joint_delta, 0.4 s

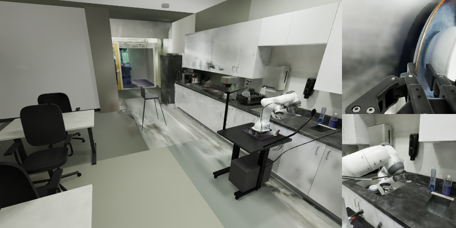R joints -34 69 49 -115 17 165 -24, 551 294 -115, 1 76 -64, 2 64 76, 22. Camera -1986 -1243 895, 42 84 -35, 90 -45 0

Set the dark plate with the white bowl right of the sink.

R518525493521494508494500
